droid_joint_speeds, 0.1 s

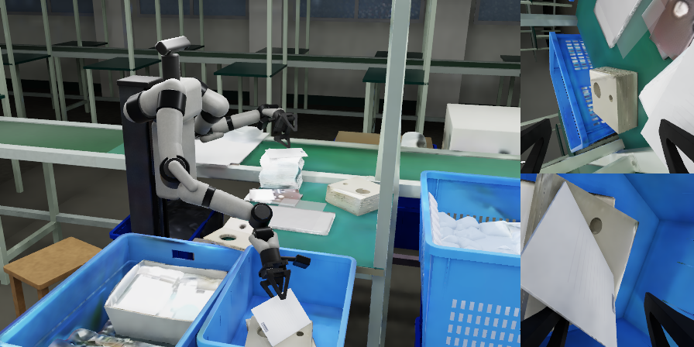R joints -22 34 -29 -74 -12 59 -5, 531 -424 -19, 44 -56 -70, 43 -56 71, 58. L joints 37 44 62 -119 12 -66 -74, 316 338 207, 61 -61 -50, -38 32 -87, 89. Camera 934 -1643 812, -33 88 -34, 94 35 0

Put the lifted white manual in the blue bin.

[-0.33, -0.20, 0.05, 0.79, -0.06, -0.49, -0.91, 0.34, -0.87, -0.24, -1.12, 0.46, -0.64, -0.50, 0.39, 0.00]
